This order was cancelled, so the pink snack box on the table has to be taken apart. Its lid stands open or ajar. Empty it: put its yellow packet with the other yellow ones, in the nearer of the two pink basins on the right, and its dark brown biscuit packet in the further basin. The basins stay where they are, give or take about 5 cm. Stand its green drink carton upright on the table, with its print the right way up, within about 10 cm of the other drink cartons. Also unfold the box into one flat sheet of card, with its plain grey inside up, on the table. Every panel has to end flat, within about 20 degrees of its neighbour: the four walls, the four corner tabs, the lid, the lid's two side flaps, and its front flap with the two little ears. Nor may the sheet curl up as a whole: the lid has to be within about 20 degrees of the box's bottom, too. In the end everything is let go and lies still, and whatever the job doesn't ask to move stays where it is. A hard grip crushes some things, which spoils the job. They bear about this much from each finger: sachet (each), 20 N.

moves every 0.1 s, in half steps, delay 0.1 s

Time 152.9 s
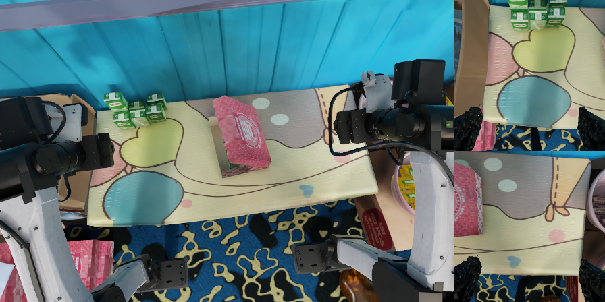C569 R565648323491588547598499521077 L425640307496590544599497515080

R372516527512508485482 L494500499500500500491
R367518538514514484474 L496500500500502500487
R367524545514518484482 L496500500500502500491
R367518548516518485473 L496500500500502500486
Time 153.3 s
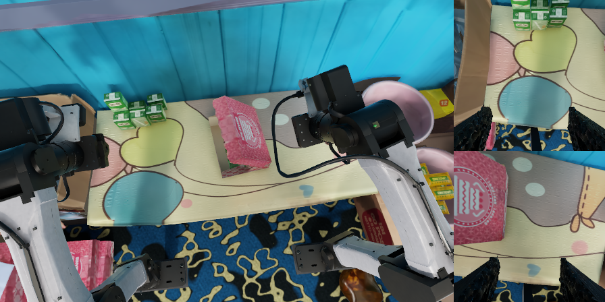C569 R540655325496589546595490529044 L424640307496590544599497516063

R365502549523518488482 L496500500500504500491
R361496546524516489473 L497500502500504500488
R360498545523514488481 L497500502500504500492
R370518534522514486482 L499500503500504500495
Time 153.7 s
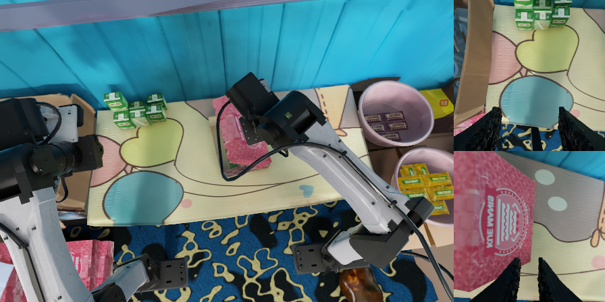C569 R514659331501586551594481528007 L423640306495590544599497517047

R386538519517514482492
R413562499516518478500
R425574491518520479500
R447572489518520479500
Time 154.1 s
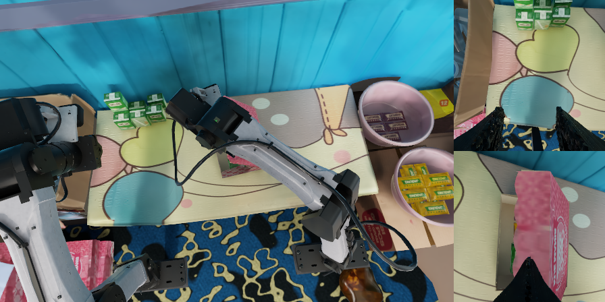C569 R493671332510583555593472525000 L423640306495590543599498516047

R457560492518518484500
R486544504514516481500 L503498501
R513534513510514479500 L503496501
R543538520502512470500
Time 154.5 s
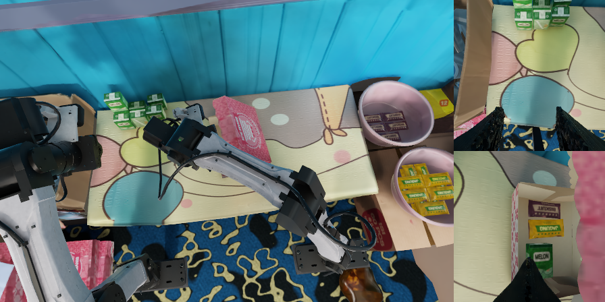C569 R487683330519580557591465520000 L423640307496590543599497515047

R568544521494510461500
R576544518490508459500
R581540519487508458500
R584512515487504468500
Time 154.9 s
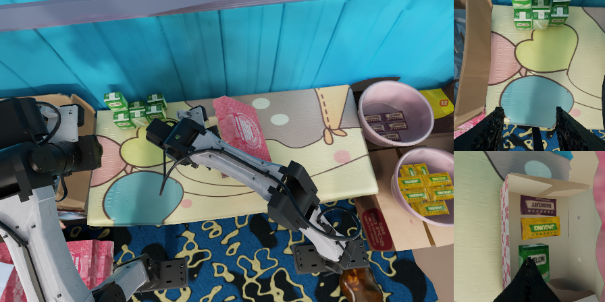C569 R492689333528580553589457517000 L423640307496590543599497515047

R585488510485500474500
R592462510483498485500
R596432509482498497500
R608410509478498517500 L511506502
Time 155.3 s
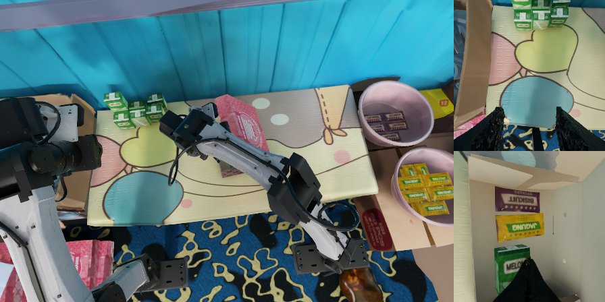C569 R502691336535581547586452519000 L423640307496590544599497515047

R614402510476496532500 L522512505
R621420510473494543500 L548530512
R616442514472492553500 L570548517497498499500
R610472515472490553500 L595564522497496502500
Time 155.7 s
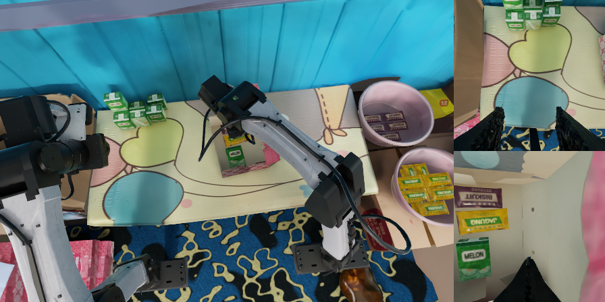C569 R526678341517592534595475519000 L433645309501591541599495509047

R602492515474486552500 L602566529500490504500
R593524516478484540527 L608572535502486506500
R586544516482482531527 L607572541504480507500
R568570513484482520540 L603572546506478506500
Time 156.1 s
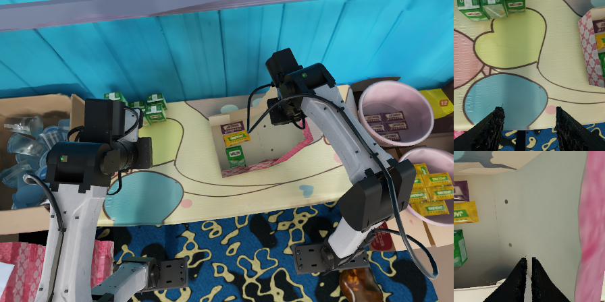C569 R544683344503597523598493519025 L453655311503592538600496504047

R556586514487484513534 L605580552503476505500
R528604510488486508540 L606586551503478505500
R511622510487488506534 L609586551503480505500
R495622508486490504527 L603580546505480504500
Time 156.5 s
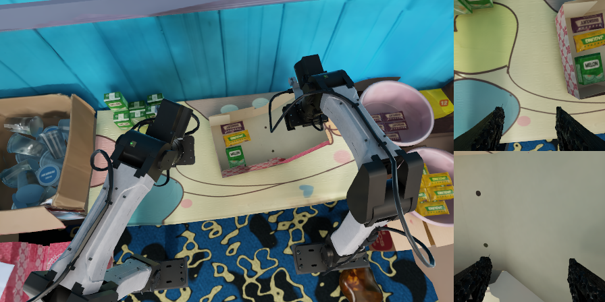C569 R553698345499599515597497523080 L473667317501594535600497505047

R492610505491494504514 L595574544506482506500
R493580507495496503505 L577556538508482505500
R494560506 L566540536509484503500
R495548503 L543518534511486502500
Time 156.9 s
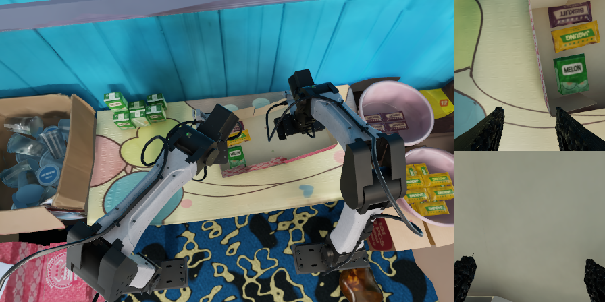C569 R552712346499599512597498525093 L489680321499595532600499508047

R494544499496498505500 L528508529511488502500
R497540495495498503500 L510502520510490505500
R496538493493498504500 L501500513510492505500
R496530491493498504500 L497500509509494506500
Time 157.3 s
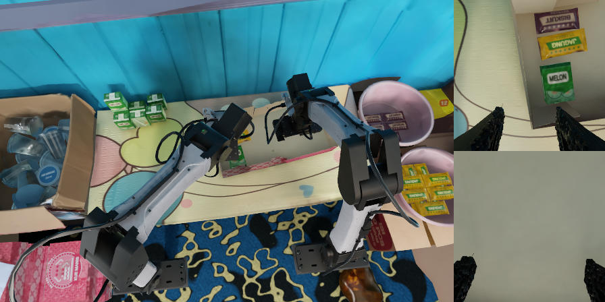C569 R552716347499599513597498525093 L493681324499594534599497511047

R496522491493498504500 L497500509507494507500
R497516488493498504500 L495502508507494507500
R497514488492498503500 L493502507507494507500
R499514487492498503500 L494502506506496506500
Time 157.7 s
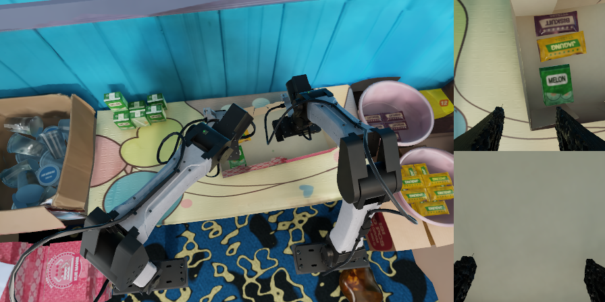C569 R552717347498599514597498525093 L493680324498593535599498512047

R499514487492498503500 L494504506503496505500
R499512487492498503500 L497506502
R500510488494498502500 L497506499
R501508490
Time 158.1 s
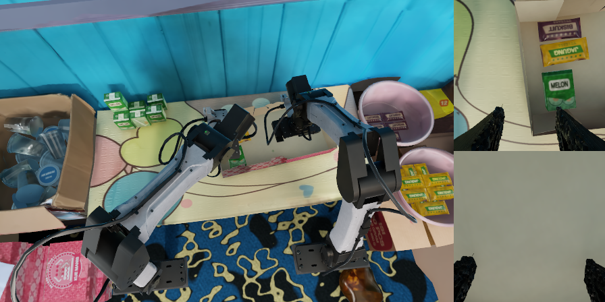C569 R552718347497599513597499526093 L492681325495593537599500514047

R501508490
R500508493
R500508493
R500508493
R500506493
R500506493
R500506493
R500506493
R500506493
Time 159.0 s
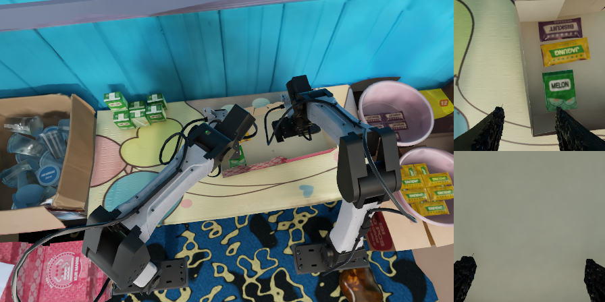C569 R552718347497599512596499527093 L492681325495593537599500514047

R500506493
R500506493
R500508493
R498510494500502500500
R498510478500508500500
R498510461500514500500
R498510444497520499500
R501510428492528498500
R502510422486528497500
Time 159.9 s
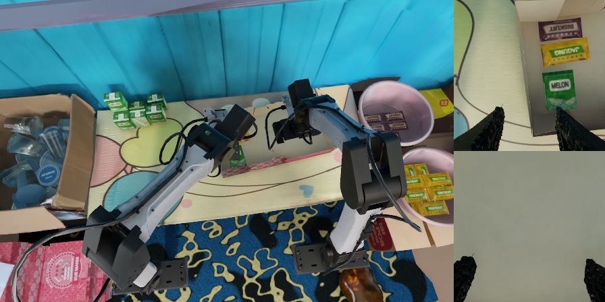C569 R552718346496598521598499521093 L492681325495593537599500514047

R500510419482524497500
R502510430481518496500
R502510437479514497500
R503510441479512497500
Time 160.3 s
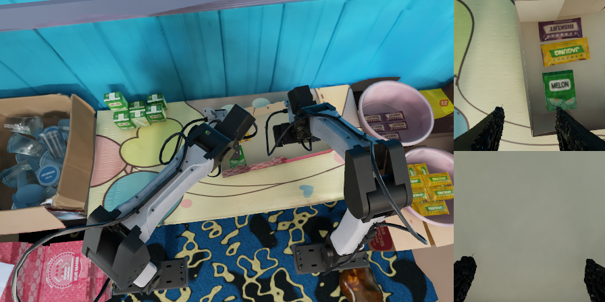C569 R552718343497597522599500516093 L492681325495593537599500514047

R503510441479510497500
R501510442479510497500
R501510442479510497500
R503510441479508497500
R503510441478508495500
R501510442478508495500
R503510441478508495500
R503510441478508495500
R501510442478508495500
R501510442478508495500
R500500500500500500500
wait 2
R496500498
R495494496 L495508508496498498500
R495488496 L493518519492494498500
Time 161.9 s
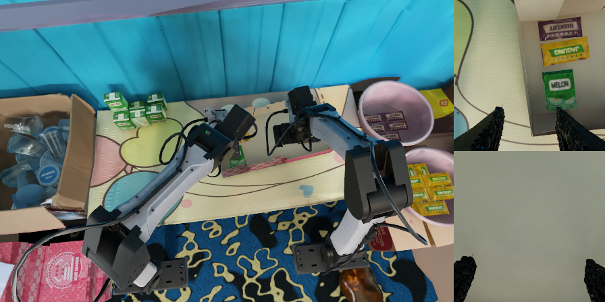C569 R552718343497597522599500515093 L492681325496593537599499513047

R495484496 L486538537484486498500
R495480496 L480556558479478497500
R495480496 L485560562481478496500
R495480496 L490556551484480494500
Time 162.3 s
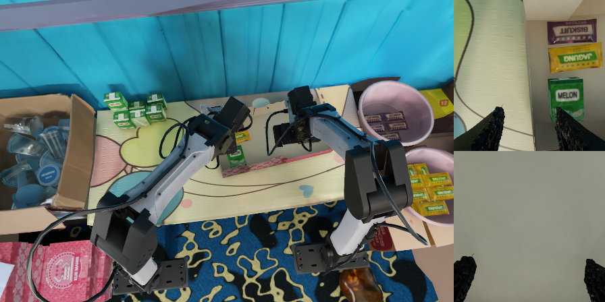C569 R552718343497597522599500515093 L488690333493596527597501523047

R495480496 L501548531490488495500
R495480496 L507546519497494495500
R495480496 L510548515
R495480496 L509558513
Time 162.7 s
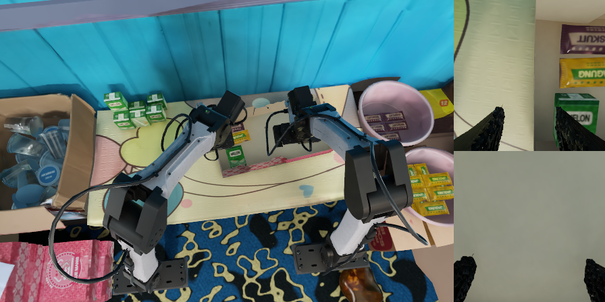C569 R552718343497597522599500515093 L487697334493597522597501526047

R495480496 L506558513
R495480496 L508554516
R495480496 L508538516502498496495
R493480497 L506524517502498496495
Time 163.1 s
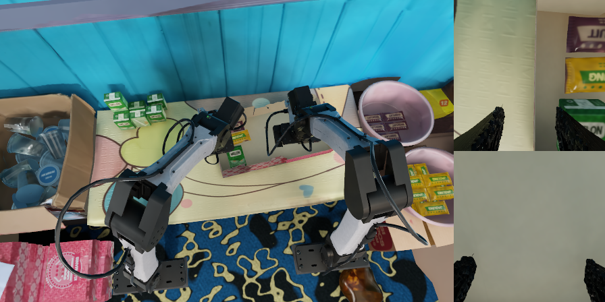C569 R552718343497597522599500515093 L488702334493597522597501526045

R495480496 L505518516502498499492
R495480496 L503516512500498500492
R495480496 L502516511500498500492
R495480496 L502516511500498500492
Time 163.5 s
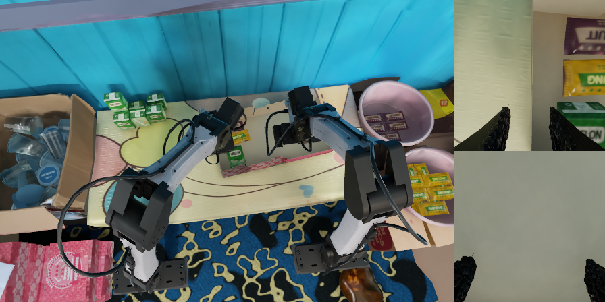C569 R552718343497597522599500515093 L488703334494597522597500526033

R495480496 L502512511502498499492
R495480496 L502504511502498499492
R495480496 L503498508502498499492
R495480496 L500498504502498499492
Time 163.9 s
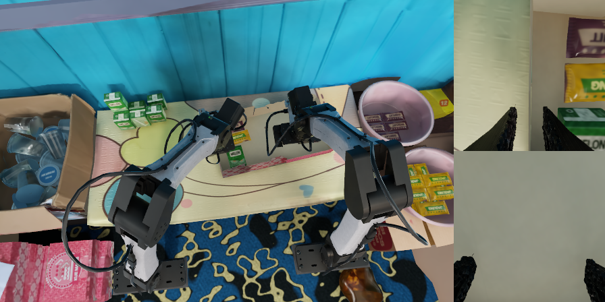C569 R552718343497597522599500515093 L488705335493597522596500527022

R495480496 L502496503502500499492
R495480496 L502494503502500499492
R495480496 L502494503502500499493
R495480496 L501496502502500499494
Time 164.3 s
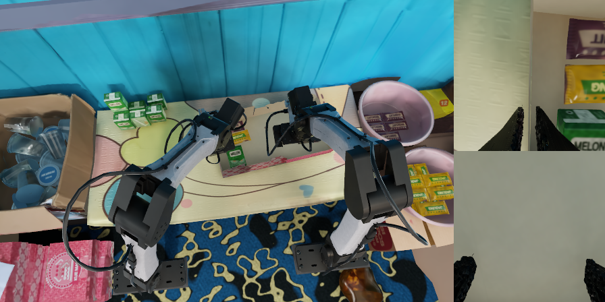C569 R552718343497597522599500515093 L488705335494597522596500527011

R495480496 L501496502502500499495
R495480496 L501496502502500499495
R495480496 L501496502
R495480496 L498496501
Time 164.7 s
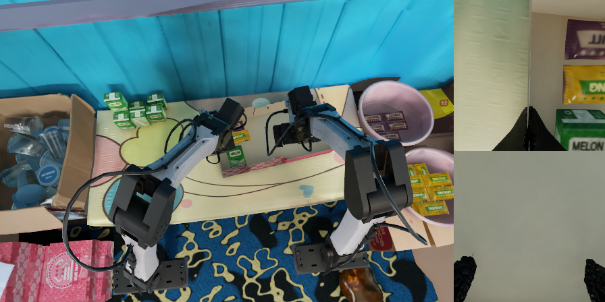C569 R552718343497597522599500516093 L488705335494597523596499527002

R495480496 L498496501
R495480496 L498496501
R495480496 L498496501501500502506
R495480496 L500496500
R495480496 L498496501
R495480496
R493480497
R495480496
R495480496
R495480496
R495480496
R495480496
R495480496
R495480496
R495480496
R493468497
R495456496
R495448496
R494442499
R494442506
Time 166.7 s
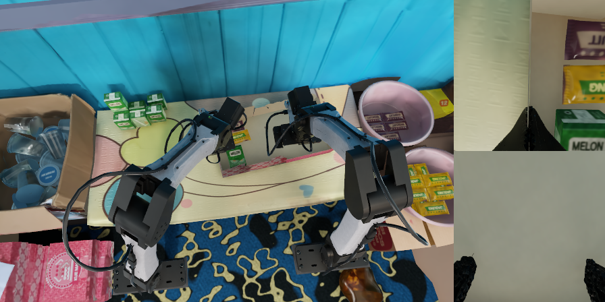C569 R552718341496598518599501516093 L488705335494597523596500527002

R494442516509502499500
R493442526514502500500
R493442530516502499500
R494442532517502501500
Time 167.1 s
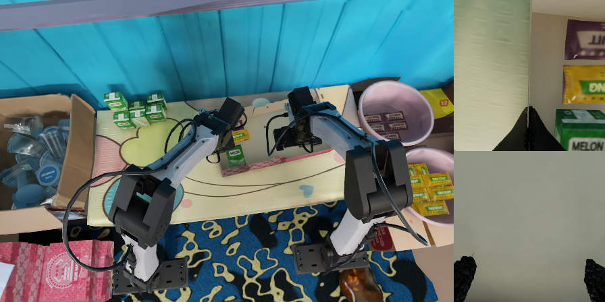C569 R552718338497599514599501516093 L488704336493597523596500528002

R493442533517502501500
R496448531517502501500
R499458520513502499500
R502476511508502497500
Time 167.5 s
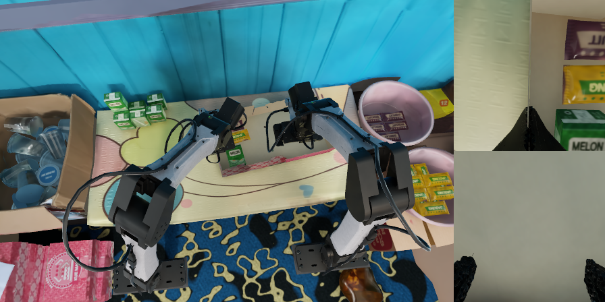C569 R551712342495598520599501516093 L488704336493597523596500528002

R503492505
R504502502
R503502501
R504502502
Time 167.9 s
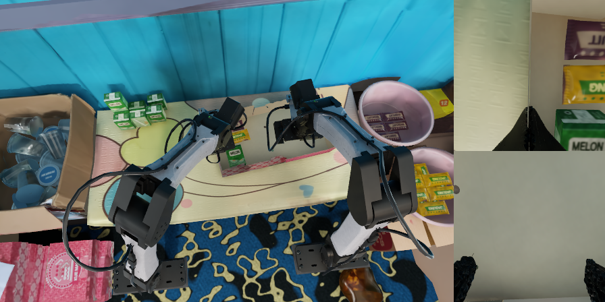C569 R551711343495598521599501516093 L488704336493597523596500528002

hold
hold
hold
hold
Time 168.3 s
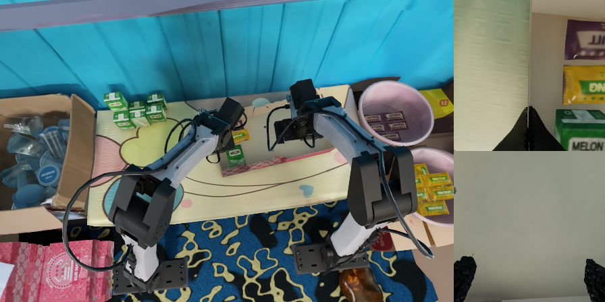C569 R552711343496598521599500515093 L488704336493597523596500528002

hold
R499506491497502499500 L501500497499504498500
R499510484493504500500 L500500496499508498500
R500514471490504499500 L500500493499514498500
R504518462486506500500 L499500491499520498500
R504522455483506499500 L500500488499522498500
